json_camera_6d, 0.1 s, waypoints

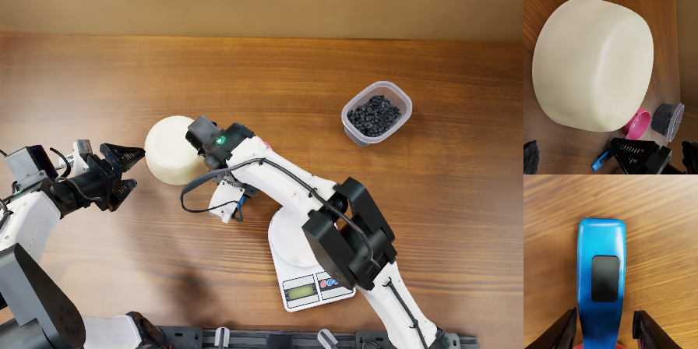R -41 20 845, 6 22 97, -92 -37 15, 32. L -262 -13 767, 57 -36 74, 38 -68 -62, 88. Camera 827, 0 -34 -94
{"right": {"position": [-0.041, 0.020, 0.845], "rotation": [-0.394, 0.901, -0.181, -0.917, -0.372, 0.146], "gripper": 0.032}, "left": {"position": [-0.262, -0.013, 0.767], "rotation": [-0.727, -0.639, 0.251, 0.384, -0.681, -0.624], "gripper": 0.088}}

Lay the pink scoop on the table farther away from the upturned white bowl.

{"right": {"position": [-0.036, 0.021, 0.848], "rotation": [-0.402, 0.896, -0.188, -0.913, -0.377, 0.157], "gripper": 0.016}, "left": {"position": [-0.262, -0.013, 0.767], "rotation": [-0.726, -0.638, 0.255, 0.379, -0.681, -0.627], "gripper": 0.088}}
